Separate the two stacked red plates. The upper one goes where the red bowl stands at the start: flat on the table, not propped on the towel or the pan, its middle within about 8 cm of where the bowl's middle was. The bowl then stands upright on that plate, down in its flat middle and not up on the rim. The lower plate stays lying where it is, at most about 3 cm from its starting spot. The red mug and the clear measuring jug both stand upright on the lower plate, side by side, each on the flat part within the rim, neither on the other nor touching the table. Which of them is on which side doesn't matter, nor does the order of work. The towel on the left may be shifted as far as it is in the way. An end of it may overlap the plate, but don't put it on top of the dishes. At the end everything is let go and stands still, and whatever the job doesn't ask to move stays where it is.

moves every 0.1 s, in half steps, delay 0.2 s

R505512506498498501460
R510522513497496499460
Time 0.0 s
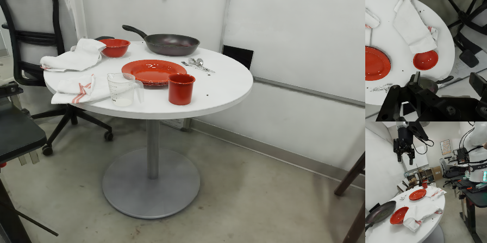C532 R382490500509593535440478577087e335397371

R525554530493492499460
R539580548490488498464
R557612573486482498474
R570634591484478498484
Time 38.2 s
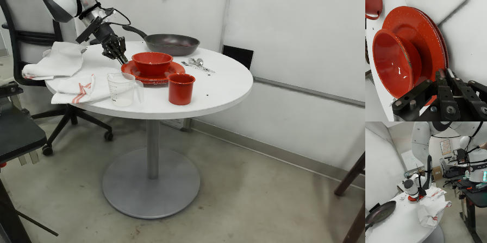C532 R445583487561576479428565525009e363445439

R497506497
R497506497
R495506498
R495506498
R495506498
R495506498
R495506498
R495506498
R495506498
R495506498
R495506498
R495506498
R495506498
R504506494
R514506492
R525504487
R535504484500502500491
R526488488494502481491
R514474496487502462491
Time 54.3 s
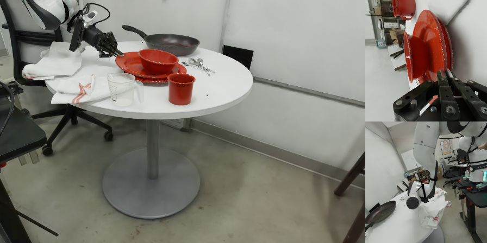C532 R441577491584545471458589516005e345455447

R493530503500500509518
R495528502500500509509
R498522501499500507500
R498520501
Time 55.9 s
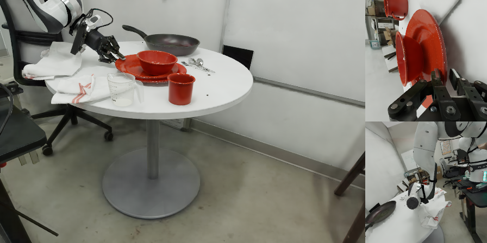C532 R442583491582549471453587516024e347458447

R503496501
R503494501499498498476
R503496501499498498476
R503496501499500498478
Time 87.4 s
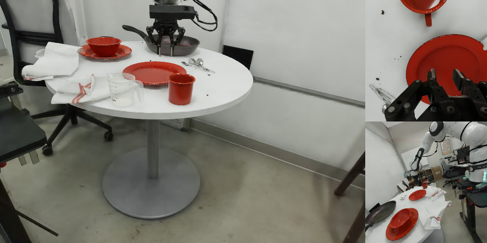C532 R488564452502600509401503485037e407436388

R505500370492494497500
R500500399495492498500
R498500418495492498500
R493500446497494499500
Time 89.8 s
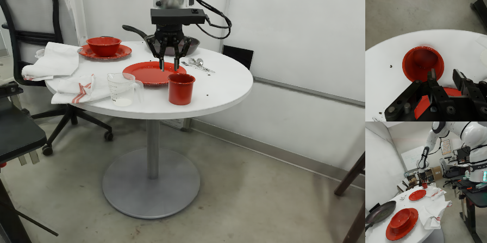C532 R492565422505600502402505481037e405431378

R503572501
R507564501
R511542500
R516522502
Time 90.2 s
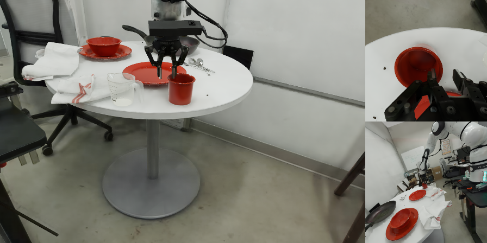C532 R490573423504600503402504481037e407434378

R520512500494502496500
R521508502494502496500
R518508501494502496464
R518508501497504497464
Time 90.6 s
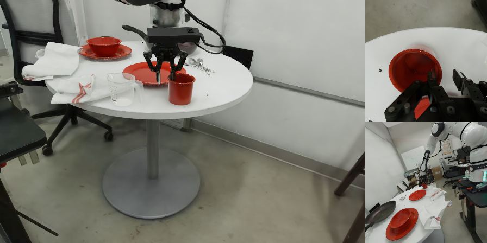C532 R490575423504600503402504480037e408435379

R514508502497504499466
R512508501497502499476
R506508499498500501485
R502506499498500501495
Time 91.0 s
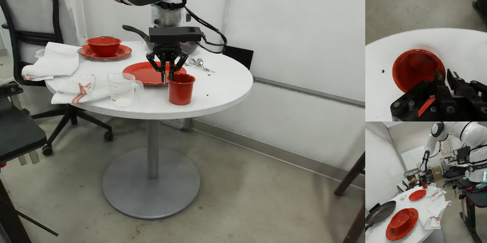C532 R492576423505600501402505481005e409436380

R497504499
R495504498
R495504498
R495504498
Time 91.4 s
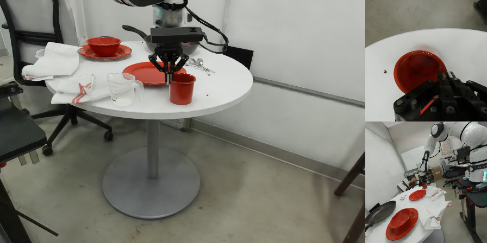C532 R493576423506600501402506481004e409437380

R495504498
R495504498
R495504498
R495488498
R495472498
R495446498
R495418498
R498412501
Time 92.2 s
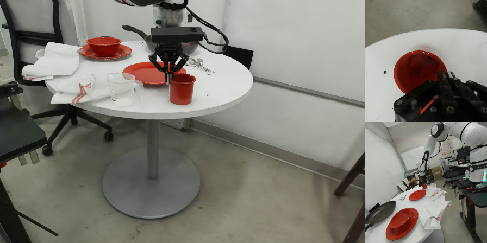C532 R492575423504600500402504481004e408436380

R497410503
R495428502
R490446502
R487460501506502499497
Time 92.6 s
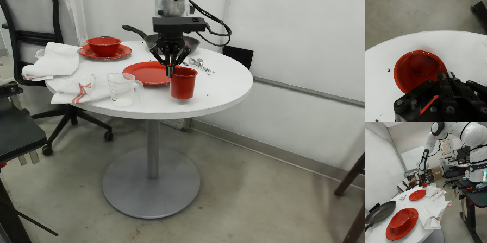C532 R494568423505600498402505481004e407433380

R486466502507502501497
R486468504507500501497
R486468504507500501497
R487468501
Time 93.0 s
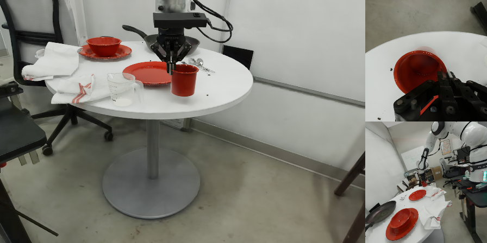C532 R494567423505600499402504482004e406432380

R488474499
R492484497
R495494498
hold
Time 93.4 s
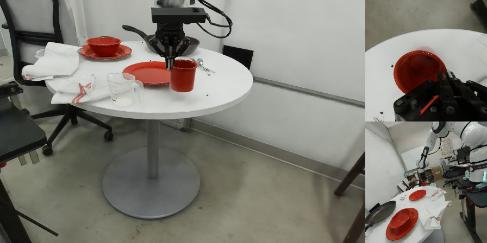C532 R492563423505600501402505482004e404430379

R501506502
R503506503
R506506504
R508506503
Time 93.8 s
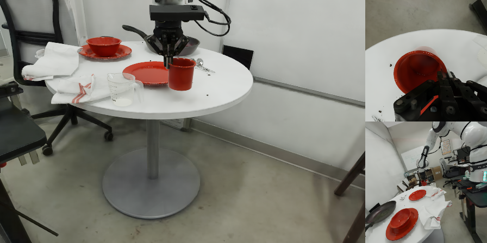C532 R491563423504600501402504481004e404429378

R508506503
R508506503
R508506503
R508504503
R508504503
R508502503
R508502503
R505500502
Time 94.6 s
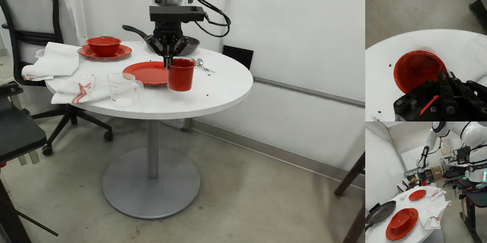C532 R491563423504600501402504481004e404429378

hold
hold
hold
hold
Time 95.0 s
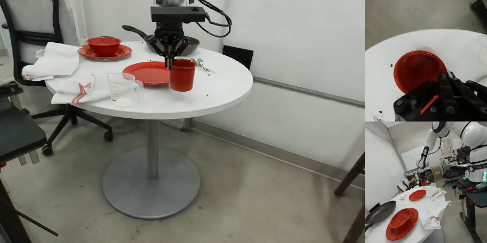C532 R492563423504600501402505481004e404429379

R495500513
R491500528
R480500566
R472500598
R461500636
R454500659
R451502667
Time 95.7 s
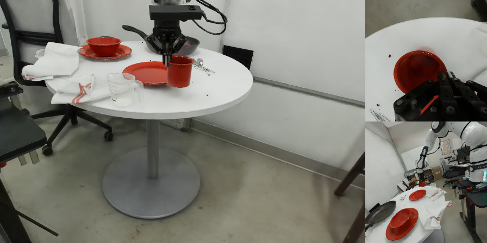C532 R488563439505600502402505479004e403430385

R451502667496506500497
R457502653496506500497
R465504641494506501497
R477512609494504501497
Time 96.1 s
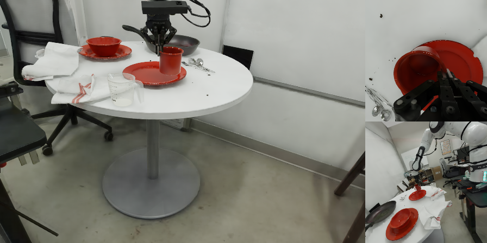C532 R479563463505600504402505479004e402433395

R487520583493504499497
R499540547493506499497
R508558518493506499497
R513560499493506499497
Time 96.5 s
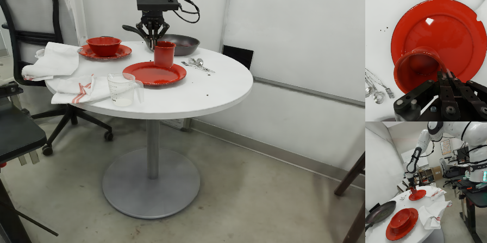C532 R474564480504600504402505479004e402438403

R516554491494504496497
R516538493494504496497
R514524498496504495497
R513510501498504495497
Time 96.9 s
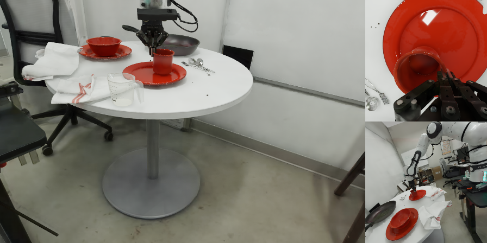C532 R474573480502600502402503480004e404443405

R509510496496504495497
R508510494496504495497
R508510494496504495497
R506510495496504495497
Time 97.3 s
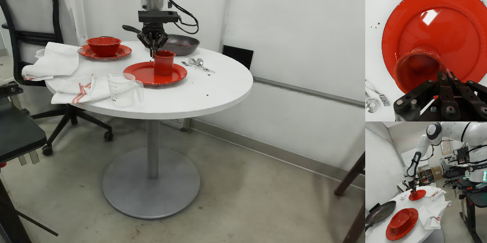C532 R474573481503600503402503480004e404445406

R506510495496504495497
R506508495
R505508496
R503506497
R500506496
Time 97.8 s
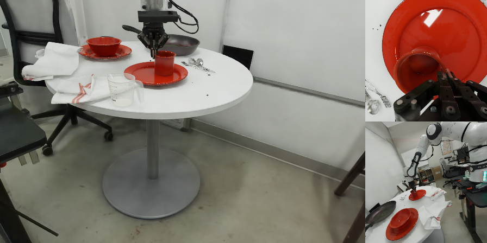C532 R475573481505600501402505481004e404445407

R500506496
R498506496
R498506496
R498506496
R498506496
R497506499
R497506499
R497506499
R497506499500498500523
R497506499500498500523
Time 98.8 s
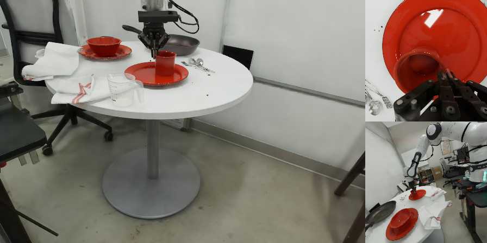C532 R476573481505600501402505482004e404445407

R497506499500500500521
R500494504502500499512
R503482507
R503476507
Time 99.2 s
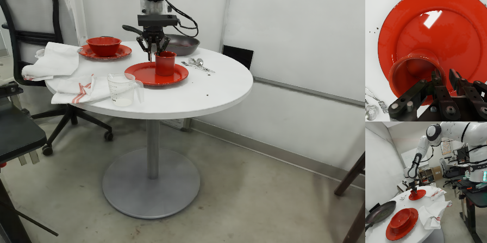C532 R475577479504600500402504482026e404446407

R500478504
R496482502
R495488498
R491494495
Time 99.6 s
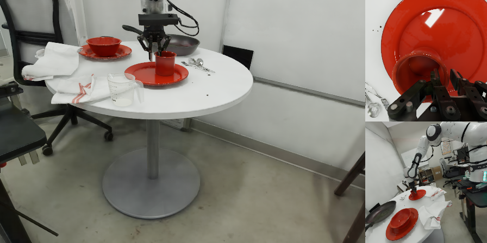C532 R476575481506600501402506481026e404446407

R490500493
R490502493
R490490493
R490476493
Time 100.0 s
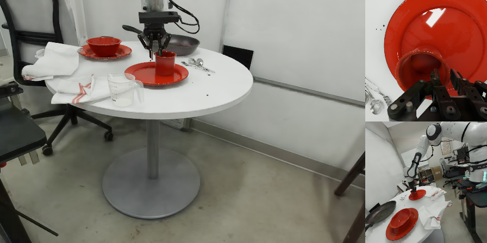C532 R476574481506600501402506481026e404445407

R490442492
R486414489
R471418451499494503510
R459432413501490502510
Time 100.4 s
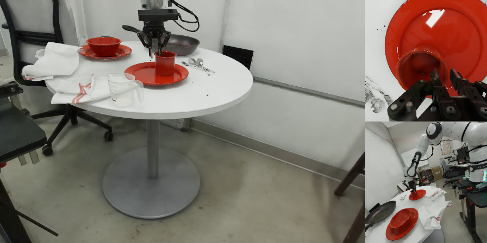C532 R476569481507600501402507481026e402441405

R441464369501482502509
R431488342503478501500
R426502332504476500500
R423504331505474498500
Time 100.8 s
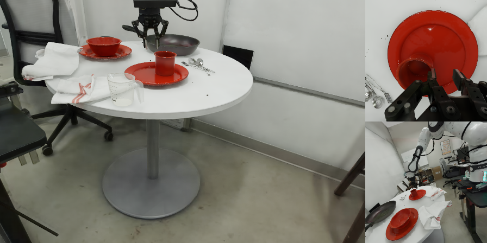C532 R471562467506600500403506476036e398430398

R423500335505472496500
R424496337506472493500
R428494346506472493500
R431492353506472493500
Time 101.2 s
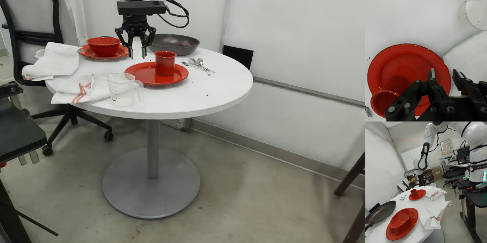C532 R461565441505600501406506466036e394420386

R441492371504474494500
R452490388503476492500
R463490414503480492500
R472490434504482494500
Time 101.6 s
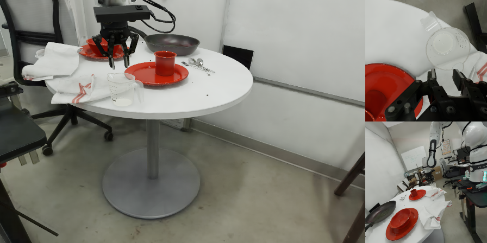C532 R451566417506600503411507455036e388413377

R485488456504486494500
R494488472506488493500
R504488489506492493500
R508490499504492494500
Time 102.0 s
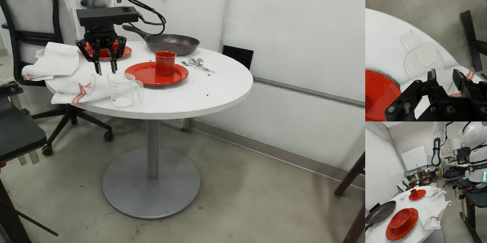C532 R446566409506600503413507451036e385411373

R511490506504494494500
R514490507504494494500
R514490507504494494500
R514492507504494494500
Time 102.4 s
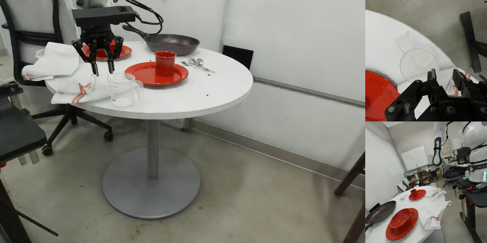C532 R446566408506600504413507451036e384410372

R513494505503496497500
R508496503
R504498500
R504498500
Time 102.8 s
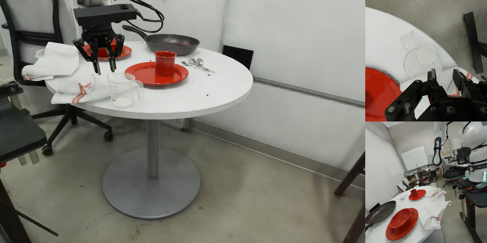C532 R447565409508600505414510449036e384410372

hold
hold
hold
R503514501
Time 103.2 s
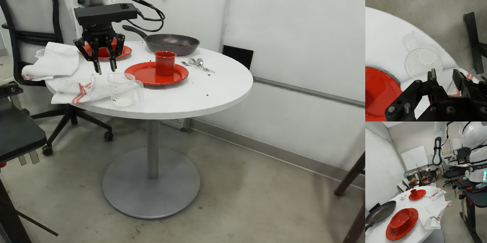C532 R447564409509599506415510449036e384410372

R505528502
R508550503
R511570504
R511572506
R513566509
R514548507
